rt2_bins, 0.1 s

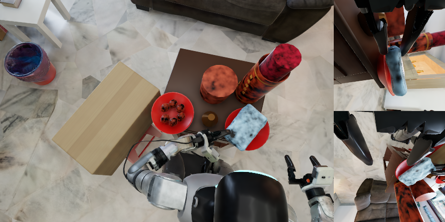R 172 -277 882, 88 18 -43, -19 98 1, 78. L 224 -37 811, 46 -85 -26, 13 -23 96, 27. Camera 55 148 1609, 26 6 -96, 20 -98 -1

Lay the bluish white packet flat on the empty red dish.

0 128 128 128 128 128 128 0 128 128 127 128 128 128 255
